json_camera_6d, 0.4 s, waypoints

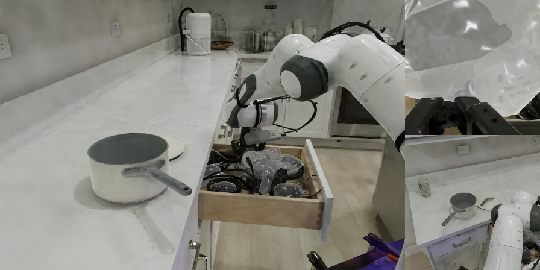R 179 99 1358, -4 84 55, -95 14 -27, 57. Camera 449, 0 -93 -37
{"arm": {"position": [0.179, 0.099, 1.358], "rotation": [0.300, 0.529, -0.793, -0.953, 0.136, -0.270], "gripper": 0.057}}

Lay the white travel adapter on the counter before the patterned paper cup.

{"arm": {"position": [0.182, 0.070, 1.331], "rotation": [0.309, 0.533, -0.788, -0.950, 0.126, -0.287], "gripper": 0.017}}
